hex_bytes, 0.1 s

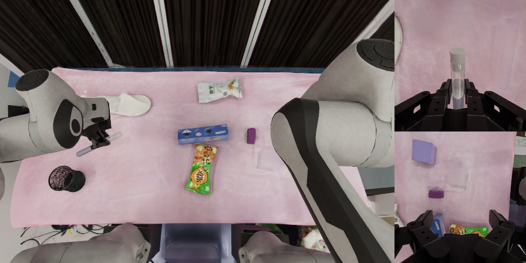R 247 557 190, 0 100 -1, -5 -1 -100, 85. L -329 700 234, 6 100 -7, 26 -9 -96, 19. Camera 870, -1 94 35, 100 1 0

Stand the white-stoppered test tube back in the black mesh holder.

80080080080080080000678188B7617F58AC87BFEC
